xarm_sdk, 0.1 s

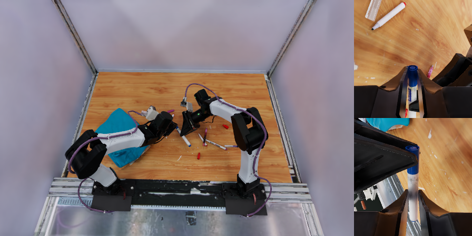R 257 -17 81, -25 79 -56, 39 -44 -81, 14. L 300 29 89, 73 -24 -64, 39 -62 68, 14. Camera -178 -12 970, 51 3 -86, 3 -100 -1
right.set_servo_cartesian([257.2, -16.9, 81.4, -124.6, -11.8, 25.3])
right.set_gripper_position(136)
left.set_servo_cartesian([299.7, 29.1, 89.3, 133.1, -21.4, 53.3])
left.set_gripper_position(134)

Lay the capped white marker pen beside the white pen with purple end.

right.set_gripper_position(0)
left.set_servo_cartesian([299.6, 29.1, 89.2, 133.1, -21.4, 53.2])
left.set_gripper_position(0)
